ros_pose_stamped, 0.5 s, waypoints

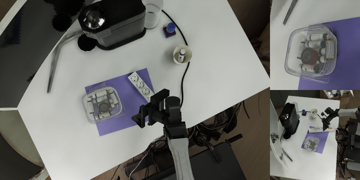R 396 -10 173, 60 55 -58, 8 -77 -64, 74. Camera 442 -9 1303, 5 -3 -100, -42 -91 0
pose: {position: {x: 0.3963, y: -0.0098, z: 0.1731}, orientation: {x: -0.886, y: 0.070, z: -0.313, w: 0.333}}
gripper: {position: 0.0740}

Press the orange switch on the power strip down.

pose: {position: {x: 0.2714, y: -0.1078, z: 0.1354}, orientation: {x: -0.941, y: -0.089, z: -0.311, w: 0.097}}
